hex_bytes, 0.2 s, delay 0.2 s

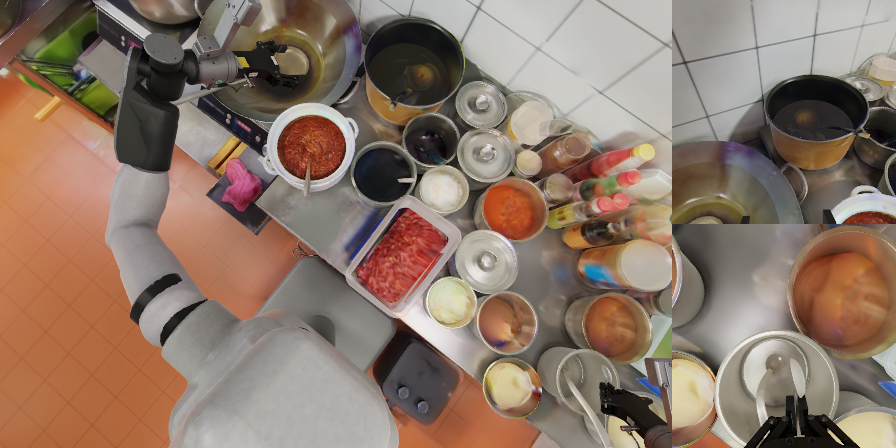R 555 800 -208, 6 95 31, 100 -6 0, 2. L -97 704 459, 72 57 40, 48 1 -88, 70. Camera 1187, 0 99 16, 100 0 0

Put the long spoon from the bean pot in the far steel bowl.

7F37ED86280B78B81EFFF800800800800800800000
